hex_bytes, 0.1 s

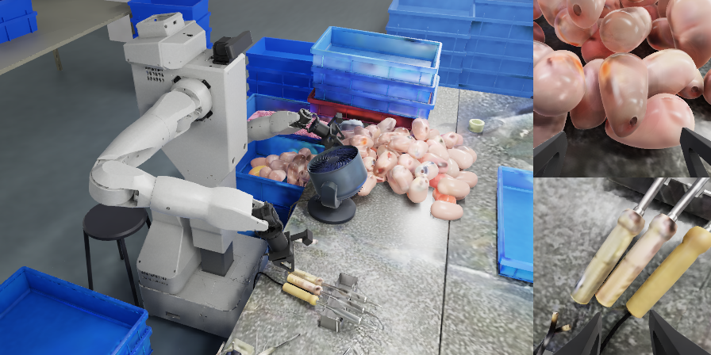R 74 1066 1078, 40 92 0, -4 2 -100, 37. L 327 1045 1791, 85 53 -6, -10 4 -99, 89. Camera 1166, 0 56 83, 100 0 0

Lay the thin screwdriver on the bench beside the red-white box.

7C18AE7E981D7E979793180080080080080080000A
